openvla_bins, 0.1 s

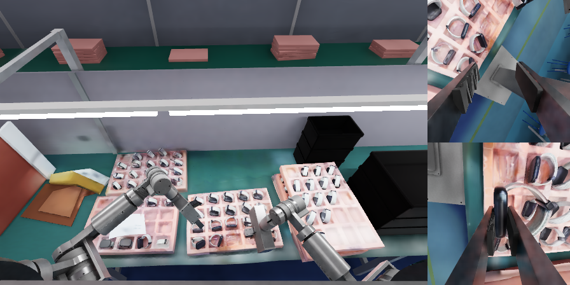R 176 423 927, -13 58 80, -13 -81 57, 12. L -67 335 853, 48 75 46, 53 17 -83, 42. Base. Camera 1116, 0 -69 -73

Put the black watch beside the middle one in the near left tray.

113 126 124 145 113 124 0 128 129 127 126 126 128 113 128 128 128
